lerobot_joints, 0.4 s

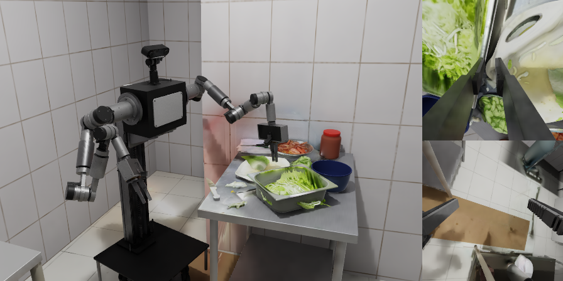R joints 118 -58 -72 -141 44 132 -19, 402 -414 118, 59 -4 -80, 46 -80 38, 92. L joints -154 -102 124 -57 -23 107 71, 671 201 143, 17 -3 -98, -93 31 -17, 13. Torso joints 651. Base. Camera 1370 -1352 851, -54 77 -34, 82 57 0
{"right_j1.pos": 117.9, "right_j2.pos": -57.7, "right_j3.pos": -72.3, "right_j4.pos": -141.3, "right_j5.pos": 44.5, "right_j6.pos": 132.3, "right_j7.pos": -18.7, "right_grip.pos": 100, "left_j1.pos": -153.8, "left_j2.pos": -102.0, "left_j3.pos": 123.7, "left_j4.pos": -57.1, "left_j5.pos": -23.0, "left_j6.pos": 106.9, "left_j7.pos": 70.9, "left_grip.pos": 15, "t1.pos": 651.0, "forward.pos": 0.0, "left.pos": 0.0, "turn_left.pos": 0.0}

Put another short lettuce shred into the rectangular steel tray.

{"right_j1.pos": 117.9, "right_j2.pos": -57.7, "right_j3.pos": -72.3, "right_j4.pos": -141.3, "right_j5.pos": 44.5, "right_j6.pos": 132.3, "right_j7.pos": -18.7, "right_grip.pos": 100, "left_j1.pos": -142.2, "left_j2.pos": -98.7, "left_j3.pos": 120.1, "left_j4.pos": -71.3, "left_j5.pos": -21.0, "left_j6.pos": 119.0, "left_j7.pos": 61.9, "left_grip.pos": 14, "t1.pos": 651.0, "forward.pos": 0.0, "left.pos": 0.0, "turn_left.pos": 0.0}
